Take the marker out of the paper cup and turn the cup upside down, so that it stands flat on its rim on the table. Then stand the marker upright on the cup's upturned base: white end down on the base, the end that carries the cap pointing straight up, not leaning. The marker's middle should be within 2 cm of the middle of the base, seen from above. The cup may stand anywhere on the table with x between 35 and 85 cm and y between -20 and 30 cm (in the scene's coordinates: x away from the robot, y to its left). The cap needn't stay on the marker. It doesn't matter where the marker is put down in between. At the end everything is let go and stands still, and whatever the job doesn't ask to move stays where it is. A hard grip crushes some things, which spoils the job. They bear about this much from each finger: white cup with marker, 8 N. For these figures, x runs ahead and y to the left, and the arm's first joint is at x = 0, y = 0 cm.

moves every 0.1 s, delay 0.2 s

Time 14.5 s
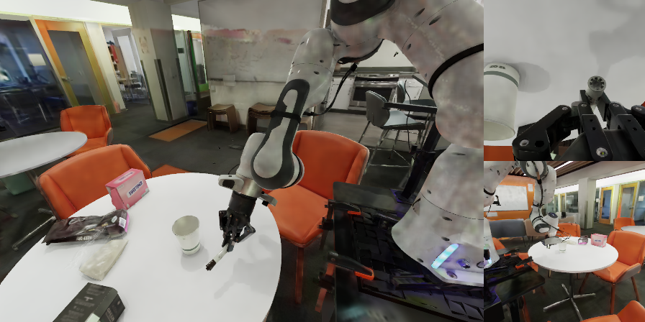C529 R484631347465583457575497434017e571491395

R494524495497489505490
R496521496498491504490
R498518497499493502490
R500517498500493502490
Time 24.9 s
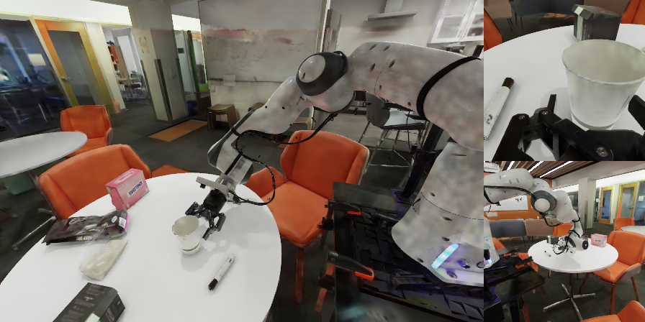C529 R451637364452534419414500551088e558524395

R488513498500503500500
R489512498500503500500
R489512498500503500500
R488512497500503500500
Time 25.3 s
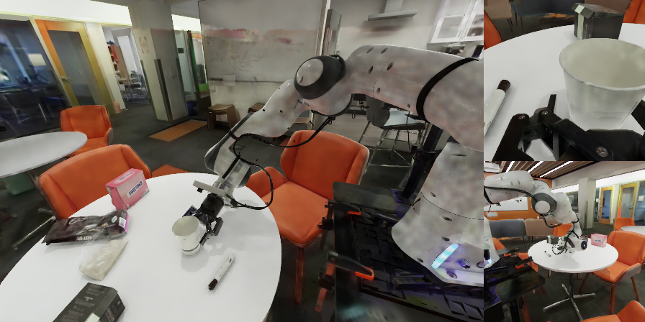C529 R449638362452534419414500551088e557525394

R488513496500503500500
R489512497500503500500
R490512499500504500500
R491511501500504500500
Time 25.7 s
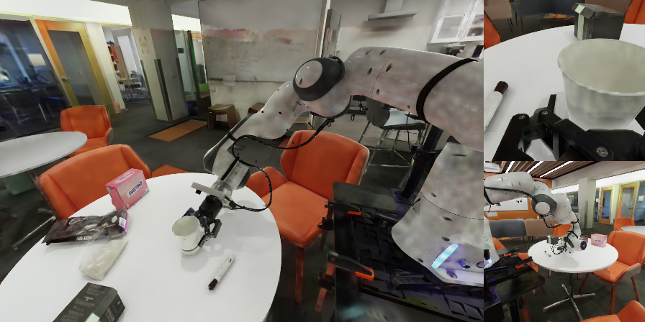C529 R448639360452534419414500551088e556526393

R493510503500503500500e497508497
R493509504500503500500e497508497
R494509503
R496509503
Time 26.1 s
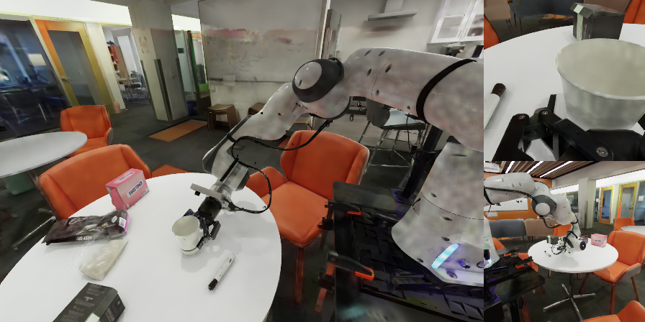C529 R447639360451533419415501552088e556527393

R497509502
R498508502
R498505502
R499502501
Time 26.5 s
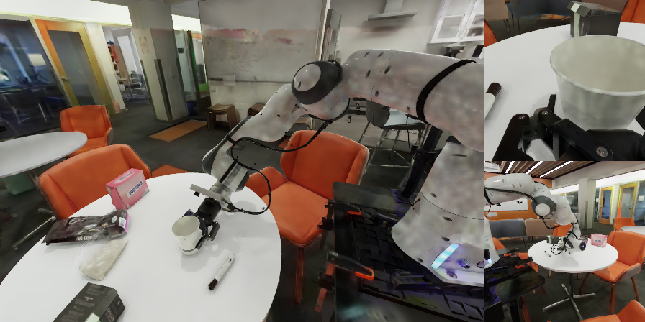C529 R446641360450534420415501553088e555528392

hold
hold
hold
hold
